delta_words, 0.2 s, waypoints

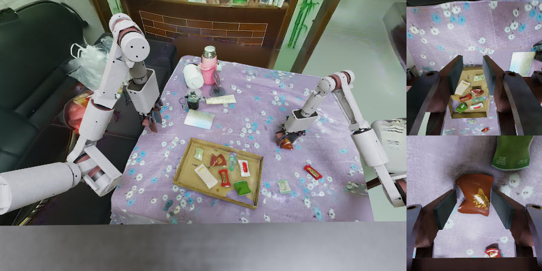R 358 700 426, 0 100 0, 98 0 20, 52. L -149 518 379, 1 100 1, 29 -1 96, 30. Base. Head 0 57. Camera 716, 1 84 54, 100 -1 0

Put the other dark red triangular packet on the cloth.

R right 0 tipaway 0 close 8 L left 1 away 1 tipaway 0 open 1 B500500501 E500498
